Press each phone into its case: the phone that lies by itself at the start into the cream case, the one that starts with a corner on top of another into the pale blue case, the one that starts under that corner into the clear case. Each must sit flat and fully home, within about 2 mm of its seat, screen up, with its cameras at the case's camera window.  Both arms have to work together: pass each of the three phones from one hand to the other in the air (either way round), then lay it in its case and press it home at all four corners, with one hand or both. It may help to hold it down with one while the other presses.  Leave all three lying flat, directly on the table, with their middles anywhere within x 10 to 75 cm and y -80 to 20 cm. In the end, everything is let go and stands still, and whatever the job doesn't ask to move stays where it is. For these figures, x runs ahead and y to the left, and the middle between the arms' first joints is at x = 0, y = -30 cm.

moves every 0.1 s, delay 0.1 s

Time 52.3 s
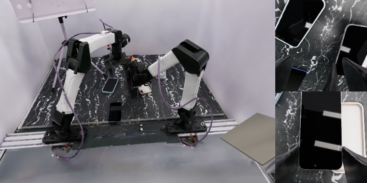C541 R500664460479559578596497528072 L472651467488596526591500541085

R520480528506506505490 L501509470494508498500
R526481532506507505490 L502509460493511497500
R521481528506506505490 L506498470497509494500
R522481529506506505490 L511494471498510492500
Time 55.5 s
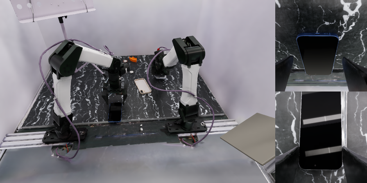C541 R542671495508559580600497493072 L471672420499600500600501502085

R499488510506501502490 L502505494
R499488510506501501490 L501503496
R499490508505501501490 L501503498
R500492506503501501490
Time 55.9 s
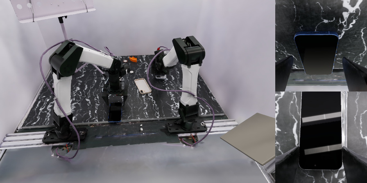C541 R542669497507556583600498492072 L471673419499600498600501501085

R501494504
R501496502
R501496502
R500496502
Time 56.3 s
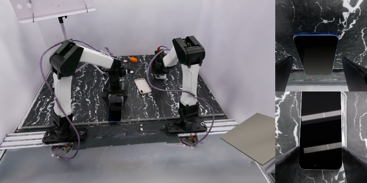C541 R542669497507555583600499492072 L471673419499600497600501501085

R500496502
R500497502
hold
hold
hold
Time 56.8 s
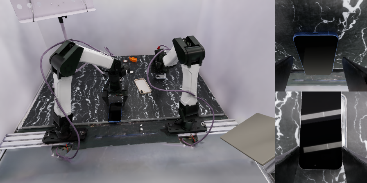C541 R542668498507554584600499492072 L471673419499600497600501501085

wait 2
R502501499
R503502499
R507505499
R509507499
R510508499
R507509498
R503511497
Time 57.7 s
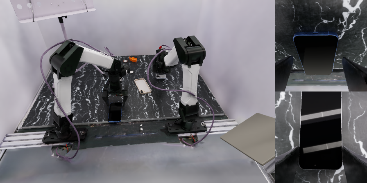C541 R545668499510554583599499489072 L471673419499600497600501501085

R500513496
R498516495
R497518494499497500490
R497520493498497500490
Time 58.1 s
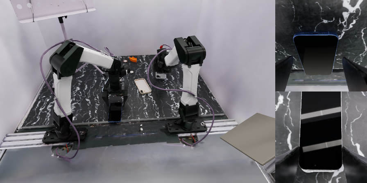C541 R546667500510553584599499488072 L471673419499600497600501501085

R498520492497497500490
R498517492497497500490
R498515492498497500490
R497514492498497500490
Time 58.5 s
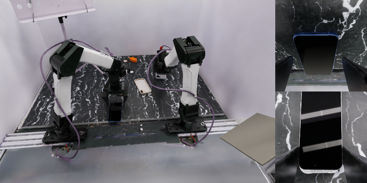C541 R546669500510553584599499488072 L471673419499600497600501501085

R498515492498497500490
R498515492497497500490
R498514493497497500490
R497509496498498500490
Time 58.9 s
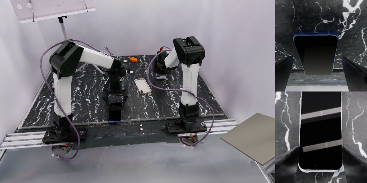C541 R546671498510554584599499489072 L471673419499600497600501501085

R497503499
hold
hold
hold
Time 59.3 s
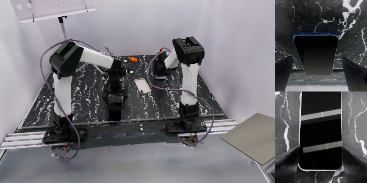C541 R545672498508554584600499490072 L471673419499600497600501501085

hold
R500500499
R499498499
R498496498500499500490
R497493498
R498495498
R498496498
R498499498
R498501498
R498500499
R498500499
R498500499
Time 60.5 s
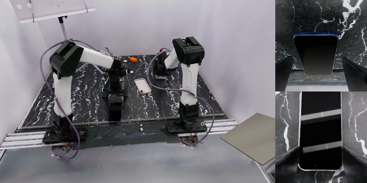C541 R546672498508554584600499491072 L471673419499600497600501501085

R498500499
R498500499
R498500499
R498500499
R498500499
R498500499
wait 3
R499500499500500500514
R500500499500500500514 L499501500
R500496499500500500513 L499504499500499500500
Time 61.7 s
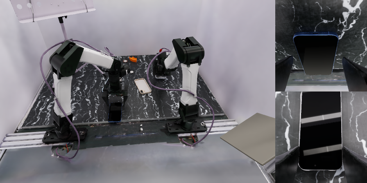C541 R545672498508554584600499491078 L471673419499600497600501501085

R502493498 L499507498
R503487498 L500509498500498499500
R503480499 L502509500501498499500
R504480511 L503510501502497498500
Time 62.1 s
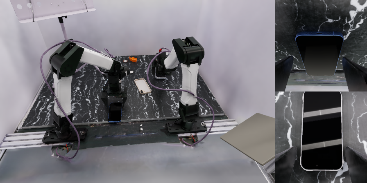C541 R544672498507553584600500491084 L470675417498600496600502501085

R504481524 L504510501502497498500
R505485540 L504510501502497498500
R506495546 L505509502502497498500
R510508536495500499500 L506507503502497498500
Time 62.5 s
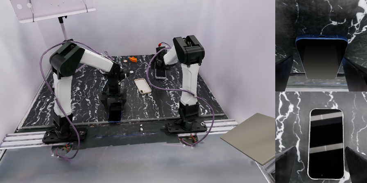C541 R542663508506549587600501492084 L469678416498600496600502503085

R512513533493500498461 L505506503501497498500
R510510534494500498461 L504505503501498498500
R508508530495499499472 L504505503
R508510520496500499500 L504505503
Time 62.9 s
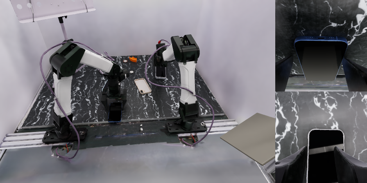C541 R544666518507550586600500492047 L470678416498600496600502503085

R508521505495500499500 L504505503
R508528500495500499500 L504505503
R507534497492499499500 L504505503501498499470
R507536494490499499500 L504505503501498499470
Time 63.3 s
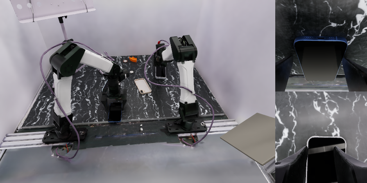C541 R544671520507553585600499492046 L470679416500600496600500504077

R507530493491499499500 L502504502501499500478
R508529491490500499500 L500504502501499501485
R508526491491500499500 L500498502501499501484
R509526491490500499500 L500492502501499500484
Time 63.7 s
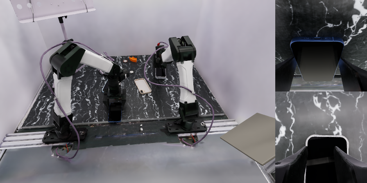C541 R544673520507553584600499493046 L471679416501600496600500504071

R509524492491500499500 L500477502
R509522493492500499500 L500463502
R509522493492500499500 L500459502
R508507497495501500500 L501457506501498500490
R508492501499501500500 L499460507501495500490
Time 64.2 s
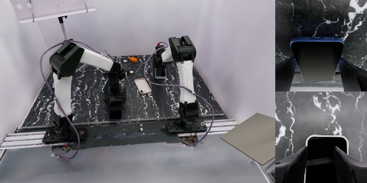C541 R544673520507553584600499493046 L472675417500600496600500505071

R508490501 L497466506501495500490
R508484498 L496469515501489500490
R507478495 L495470525501482500490
R506478480 L497469536502477500490
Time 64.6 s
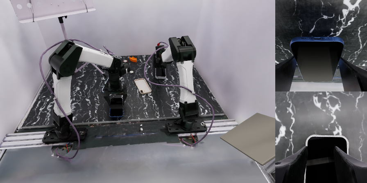C541 R544673520507553584600499493046 L472670419500600497599500511071

R505480466 L498472539501474501490
R505485466 L496480526499480502490
R504489464 L495483521498481502490
R500490465 L494481520498480502490
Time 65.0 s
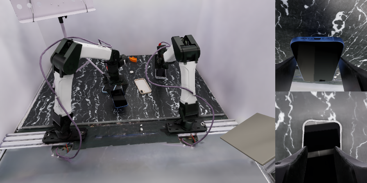C541 R545669511507555583600498493046 L473666432502600500594498535071

R500492465 L496480521499482502490
R500488464502503501500 L497478528500479501490
R501485466504504502500 L496478531500477501490
R503490473504505502500 L495477531499475501490
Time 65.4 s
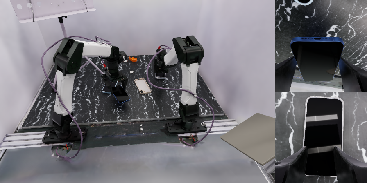C541 R544670498505556583600497496046 L474664440502600500585498552071

R504494483503505502500 L495478531499475502490
R505504496502505502500 L494480519499482502490
R506514499501504501500 L494483508498489502490
R506523495497503500500 L494485499498494502490
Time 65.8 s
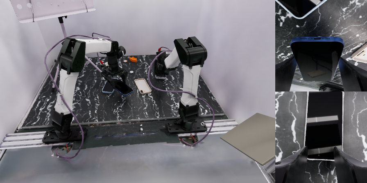C541 R543669494505554584600498495046 L474662449502600501574498567071

R506532490492502499500 L494485498498497501490
R506529489491502499500 L495486499
R506524489492502499500 L495486500
R506520490493502499500 L495486500
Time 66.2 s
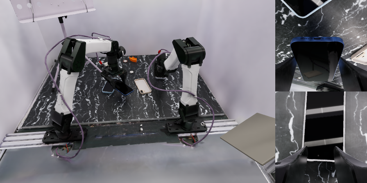C541 R543673494505554584600498495046 L474661448500600500572500570071

R506520489493502499500 L496487500
R506516491494502500500 L496490499
R506512493495503500500 L498494498
R506499496497503500500 L499496498
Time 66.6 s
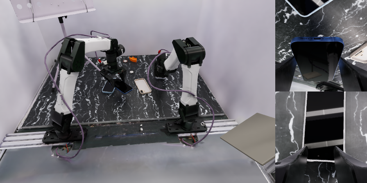C541 R543673494505554584600498495046 L473659449500600499571501571071

R506488498499504501500 L500496500
R506482499500504501500 L501496501
R506477505500504501500 L501496501
R506474510501504501500 L501496501
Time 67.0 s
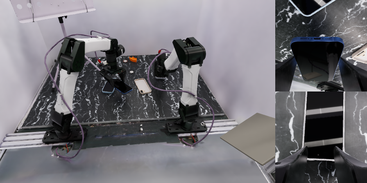C541 R543671494505554584600498495046 L472659448499600498571502571071

R506476514500504501500 L501497501
R507479512500504501500 L501497501
R508483511500503500539 L501497501
R507486509499503500539 L501497501
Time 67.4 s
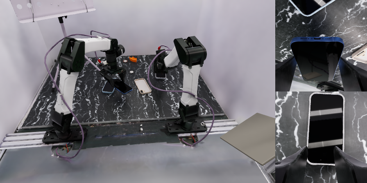C541 R542667497505553584600499495051 L472659448500600498571502571071

R508487510499503500528 L501498501
R508486512
R509488512
R509492510498503500500
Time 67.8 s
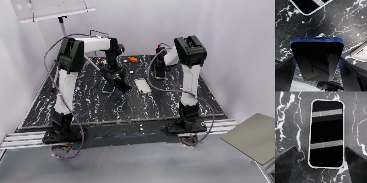C541 R542664499505552585600499494085 L472658448500600499571501571071

R509495507498502500500
R508499504497502500500
R508501502497502500500
R508501502497502500500
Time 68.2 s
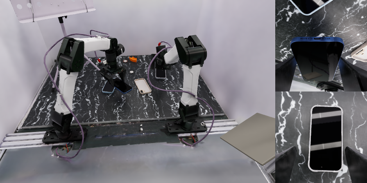C541 R542662501506552585600499494085 L472658448500600499571501571071

R507501502497502500500
R507501502497502500500
R506501502
R504501501
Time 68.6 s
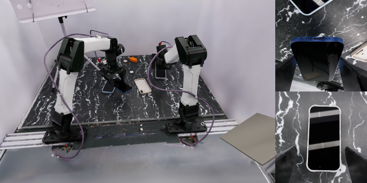C541 R544662501507553585600499492085 L472658448500600499571501570071

R501503500
R499504499
R499502500
hold
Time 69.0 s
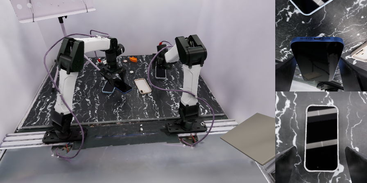C541 R544663501508554584600498492085 L472658448500600499571501570071

R499498501
R499498501
R499498501
R499498501
R499498501
R499498501
R497496498501499500500
R495494495500498500500
R486488485499494500500
R480481475499491499500
R476477470498489499500
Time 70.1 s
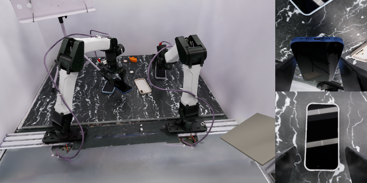C541 R543662500506556583600499494085 L472658448500600499571501570071

R473475464498487499500
R474481459496487498500
R475489454493486496500
R482497460493489495500
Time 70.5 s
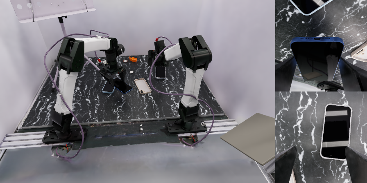C541 R534651493495553584600501505085 L472658448500600499571501570071

R482496460493488495500
R483496459493488494500
R479493454492486494500
R483495461494488495500
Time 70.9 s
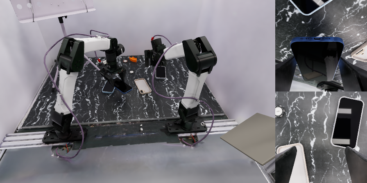C541 R526647484488556582599500515085 L472658448500600499571501570071

R483494462494488495500
R483493462494488495500
R478490458494486495500
R483488466496488496500
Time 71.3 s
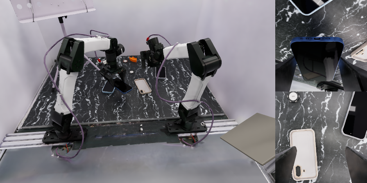C541 R520645474480561577597499525085 L472658448500600499571501570071

R481488467498488496500
R480491466498487496500
R474495459497485496500
R481495468498488496500
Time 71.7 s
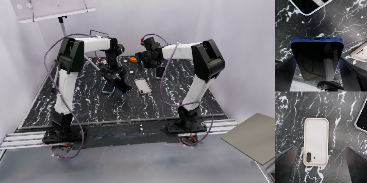C541 R512642465472564572593499537085 L472658448500600499571501570071

R483497468498489497500
R482499467498488497500
R476499461497486497500
R481499467498488498500
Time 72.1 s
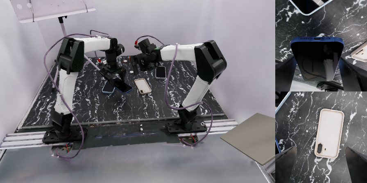C541 R506642458466566568589498546085 L472658448500600499571501570071

R482500467497489497500
R481500467497489498500
R475500460497486498500
R480499468498489499500
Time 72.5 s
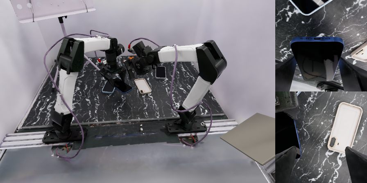C541 R497643447458569560581498559085 L472658448500600499571501570071

R481500469498490499500
R483500471497491499500
R480501469497490499500
R487501477498493499500
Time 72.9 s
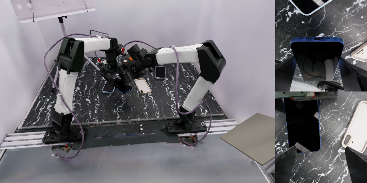C541 R490643438452569554574499567085 L472658448500600499571501570071

R492507485498495498500
R496513490498497498500
R495516495498498497500
R493517498498498498500
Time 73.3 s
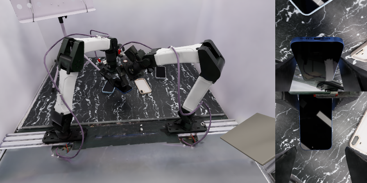C541 R488644435451570551572499570085 L472658448500600499571501570071

R492516501
R493512501
R493508502
R494507503
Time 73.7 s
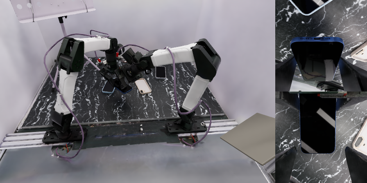C541 R486647436452572550571499570085 L472658448500600499571501570071

R493507504
R493508505
R494506504
R496502503
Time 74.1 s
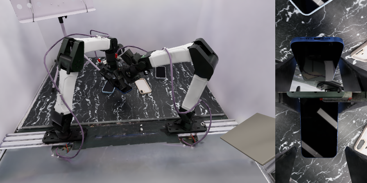C541 R484650436452572549571500570085 L472658448500600499571501570071

R497499502
R497499501
R498499501
R498499501
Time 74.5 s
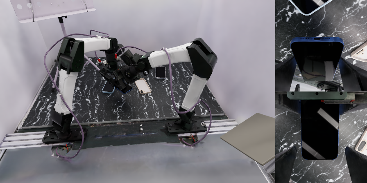C541 R484650437451572549571500570085 L472658448500600499571501570071

hold
hold
hold
hold
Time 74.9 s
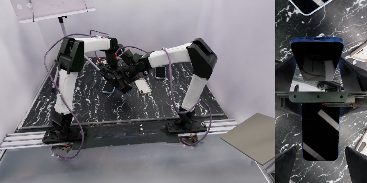C541 R483650437450571550571500571085 L472658448500600499571501570071

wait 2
R501502500
R500502500
R500504501
R499506501500500501500
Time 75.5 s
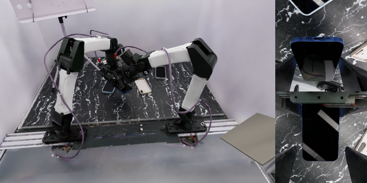C541 R483650437450571550570500571085 L472658448500600499571501570071

R498507502
R498509502
R500512501
R502514501499500500500
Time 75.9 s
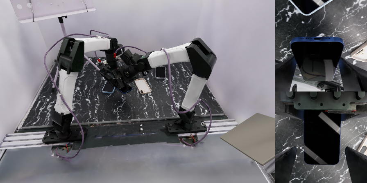C541 R481650438448570550570501571085 L472658448500600499571501570071

R503515501
R503515501
R502515501498501500500
R502515501
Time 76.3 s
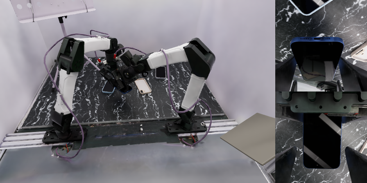C541 R480651439448569550570501571085 L472658448500600499571501570071

R503515500
R503515500498501500500
R503514500
R504513499
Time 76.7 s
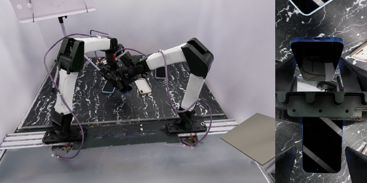C541 R480653439447568550570502571085 L472658448500600499571501570071

R504511499
R505510498
R506510498
R506510498
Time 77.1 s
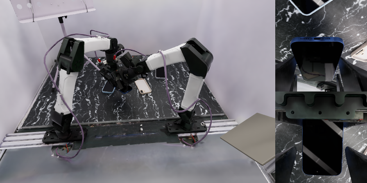C541 R479654440446568550570503571085 L472658448500600499571501570071

R506510498
R506509498
R503505498499501499470
R502502499500501500470
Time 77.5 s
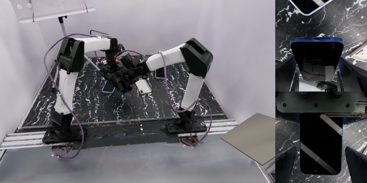C541 R481656439448569549570502571081 L472658448500600499571501570071

R500500500500500501478
R499500500500500501484
R500499499500500500484
R500499500500500500484
